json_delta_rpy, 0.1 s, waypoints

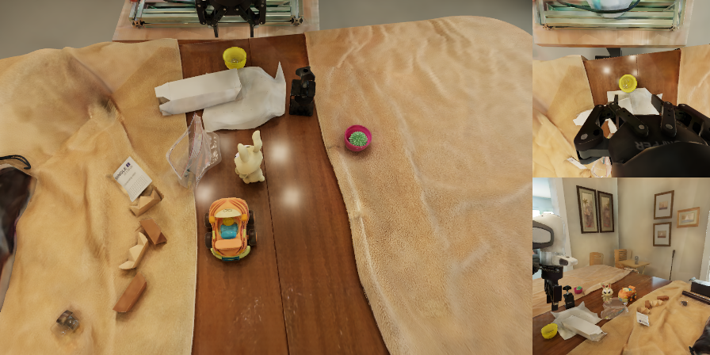R 302 73 123, -16 -2 -99, -2 100 -2, 74. Camera 950 151 685, -45 -1 -89, 0 100 -1

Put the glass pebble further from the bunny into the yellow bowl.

{"arm": {"position": {"x": -4.0, "y": -3.5, "z": 8.7}, "rotation": {"roll": -1.3, "pitch": 0.4, "yaw": -0.7}, "grip": 1.00}}
